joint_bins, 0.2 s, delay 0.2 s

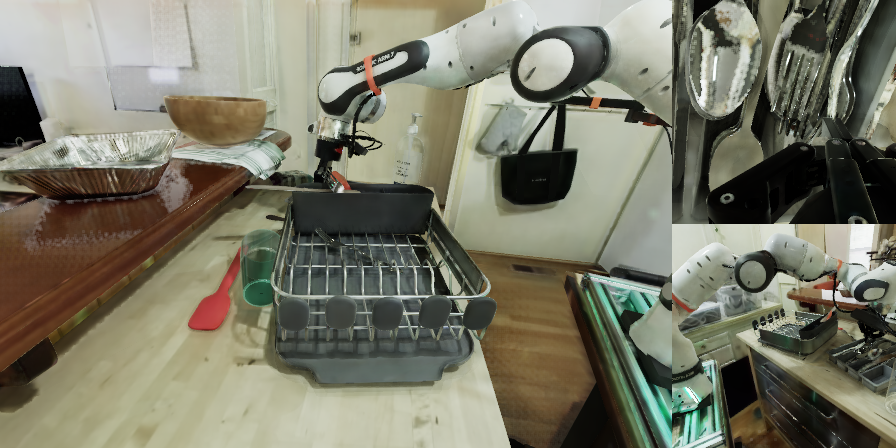R joints -16 58 1 -57 17 114 -36, 770 -143 54, 6 27 -96, -23 94 25, 2. Camera 387 614 397, 36 -82 -44, -91 -41 3

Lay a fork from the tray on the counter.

128 127 128 129 128 127 128 0
